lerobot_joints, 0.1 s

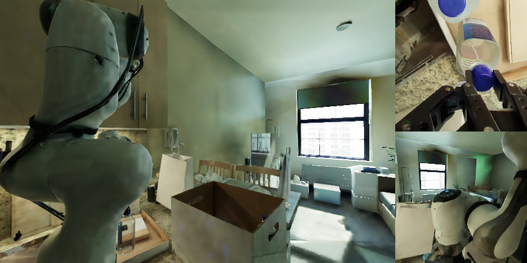R joints 28 3 26 -150 -29 149 117, 268 328 211, 16 -13 -98, 60 80 -1, 30. Camera -105 -336 541, 80 59 1, 59 -80 -1
{"j1.pos": 27.6, "j2.pos": 2.7, "j3.pos": 26.1, "j4.pos": -150.0, "j5.pos": -28.5, "j6.pos": 149.2, "j7.pos": 116.8, "grip.pos": 33}

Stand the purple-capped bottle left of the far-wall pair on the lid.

{"j1.pos": 27.1, "j2.pos": 4.8, "j3.pos": 25.7, "j4.pos": -150.0, "j5.pos": -32.0, "j6.pos": 151.1, "j7.pos": 119.3, "grip.pos": 0}
